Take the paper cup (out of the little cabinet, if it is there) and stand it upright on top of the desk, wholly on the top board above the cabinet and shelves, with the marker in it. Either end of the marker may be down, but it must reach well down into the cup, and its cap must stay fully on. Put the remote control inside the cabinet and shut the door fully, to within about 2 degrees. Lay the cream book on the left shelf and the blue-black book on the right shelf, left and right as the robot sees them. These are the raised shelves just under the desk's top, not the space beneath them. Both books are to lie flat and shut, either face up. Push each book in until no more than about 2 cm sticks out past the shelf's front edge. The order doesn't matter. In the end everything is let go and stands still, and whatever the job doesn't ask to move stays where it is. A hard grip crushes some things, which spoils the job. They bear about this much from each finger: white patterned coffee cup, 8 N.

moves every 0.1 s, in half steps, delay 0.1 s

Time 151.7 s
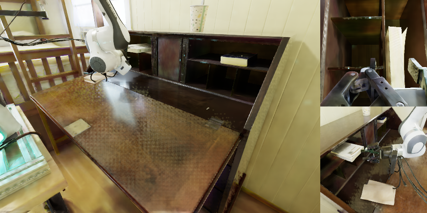C527 R451538501517503598502400502049e400432393

R494480491505500495460
R496482493503500495463
R499488494501500498473
R499494496501500498483
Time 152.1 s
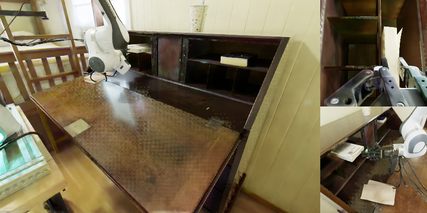C527 R450536500518501598501400501013e400431392

R498498499500500500493
hold
hold
hold
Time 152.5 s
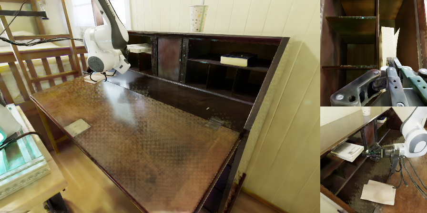C527 R450535499518500598500400500000e400430391

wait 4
R505502519
R507502537
R514502550
R523506560
R534514562
R540518562
